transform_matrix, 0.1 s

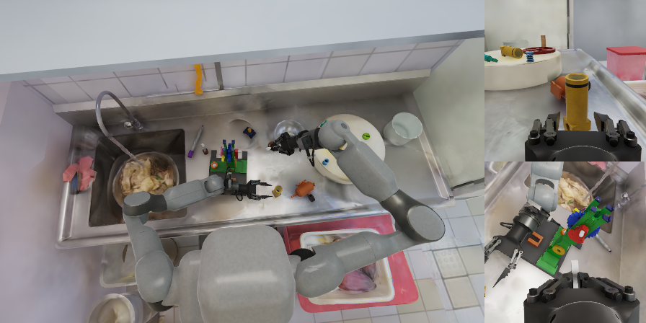R 475 -184 307, 22 61 -76, 85 27 46, 10. L 343 -193 60, -10 -96 -26, -99 11 0, 55. Camera 75 -44 1285, 34 -2 -94, -10 -100 -2
right matrix: -0.486 0.847 0.217 0.475 0.746 0.274 0.607 -0.184 0.454 0.457 -0.765 0.307; gripper: 0.010
left matrix: -0.032 -0.994 -0.103 0.343 -0.262 0.108 -0.959 -0.193 0.965 -0.003 -0.264 0.060; gripper: 0.055

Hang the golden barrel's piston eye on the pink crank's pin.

right matrix: -0.486 0.846 0.217 0.475 0.747 0.273 0.606 -0.184 0.454 0.457 -0.765 0.307; gripper: 0.000
left matrix: -0.034 -0.993 -0.110 0.342 -0.255 0.115 -0.960 -0.208 0.966 -0.004 -0.257 0.056
